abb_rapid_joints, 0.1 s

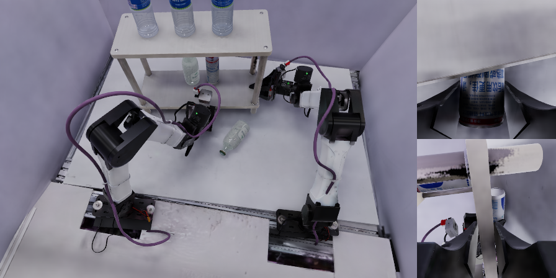R joints 3 134 81 26 -65 66, 487 -117 83, 34 92 -19, -8 -18 -98, 20. L joints -42 107 44 28 -27 -18, 372 76 19, 85 -13 -51, -15 -99 0, 49. Camera -138 25 828, 46 2 -89, 8 -100 2
T_ROB_R: MoveAbsJ [2.5,134.1,80.8,26.1,-64.9,66.2], vmax, fine, tool0;
T_ROB_R: g_MoveTo 19.5;
T_ROB_L: MoveAbsJ [-41.6,107.0,44.4,27.8,-26.5,-17.9], vmax, fine, tool0;
T_ROB_L: g_MoveTo 48.9;

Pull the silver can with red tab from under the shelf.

T_ROB_R: g_MoveTo 0.0;
T_ROB_L: MoveAbsJ [-41.7,107.7,45.4,25.8,-26.1,-17.7], vmax, fine, tool0;
T_ROB_L: g_MoveTo 23.3;
